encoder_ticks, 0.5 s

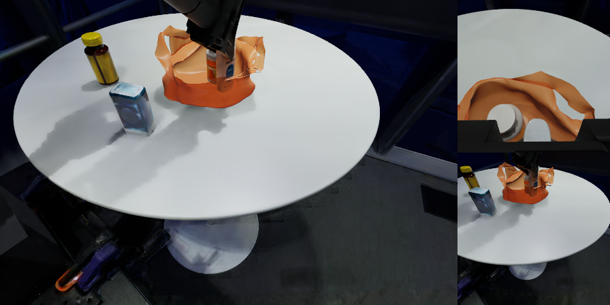R joints -7 109 74 -2 -8 -6, 508 -46 98, 80 4 -59, 4 -100 -1, 26. Camera 149 -347 312, 53 40 -75, 64 -77 3
1965,3288,2893,2023,1957,1983,26

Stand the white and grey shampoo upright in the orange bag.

1963,3297,2887,2020,1969,1990,12
